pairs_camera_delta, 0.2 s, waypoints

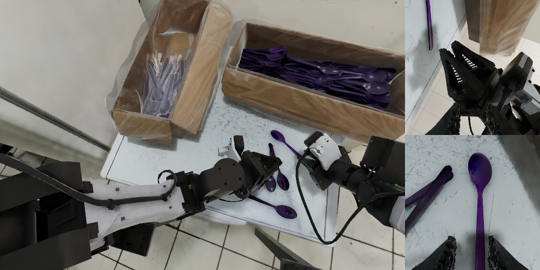R 291 61 539, -28 -24 93, 75 -66 5, 27. L 177 72 465, 91 -22 36, 13 -67 -73, 23. Camera 613, -11 -34 -93

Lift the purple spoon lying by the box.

R: position x=+0 y=-6 z=-2 rotation rx=+1.8 ry=-0.1 rz=-0.6 grip=-1 | L: position x=+7 y=-3 z=-15 rotation rx=+0.6 ry=+3.6 rz=-0.5 grip=-1
